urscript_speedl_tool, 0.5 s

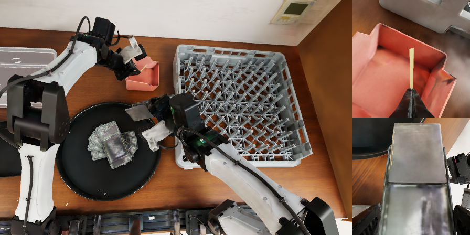R 33 602 285, -43 62 65, -56 -75 35, 73. L -49 671 467, 65 73 20, 42 -13 -90, 1. Camera 760, 14 91 39, 99 -15 0

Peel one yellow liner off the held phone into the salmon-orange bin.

speedl(in_tool([0.000, 0.000, 0.000, 0.00, 0.00, 0.00]), a=5) # right
rq_move(109) # right
speedl(in_tool([0.003, -0.021, 0.020, 0.01, 0.10, -0.11]), a=5) # left
rq_move(255) # left
